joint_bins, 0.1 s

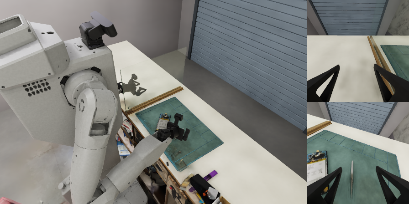R joints 30 -19 -1 129 -4 -36 11, 434 -231 325, 84 22 -49, 32 -94 13, 89. L joints -31 4 3 -127 4 25 1, 445 238 325, 94 -2 -34, -2 -100 1, 89. Camera -111 -728 1214, 41 60 -68, 82 -57 0

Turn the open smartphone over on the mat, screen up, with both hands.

119 109 134 128 128 123 144 252 128 128 128 128 128 128 128 252
